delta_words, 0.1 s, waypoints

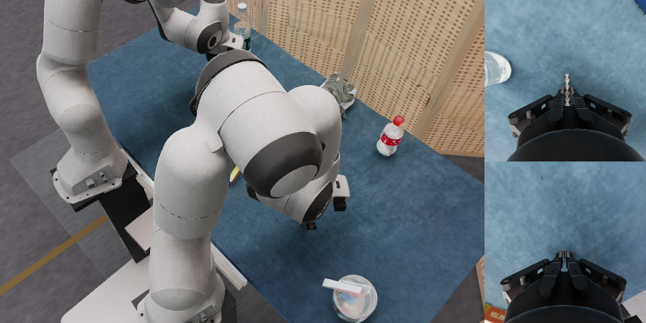R 176 1044 521, 0 100 0, 5 0 -100, 7. L -87 1040 1071, -1 100 0, -19 0 -98, 11. Camera 1064, 0 82 57, 100 0 0

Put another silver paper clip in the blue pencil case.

R up 13 away 1 cw 1 close 7 L left 1 cw 1 close 11
